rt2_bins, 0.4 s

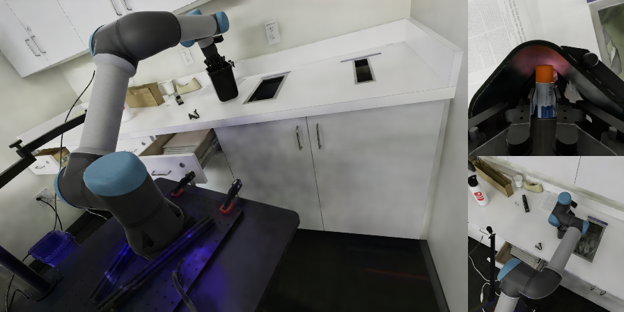R 819 306 129, 21 4 -98, -4 -100 -4, 25. Camera -154 -511 371, 62 60 -51, 52 -80 -30

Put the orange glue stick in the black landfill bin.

0 128 128 122 128 131 128 145
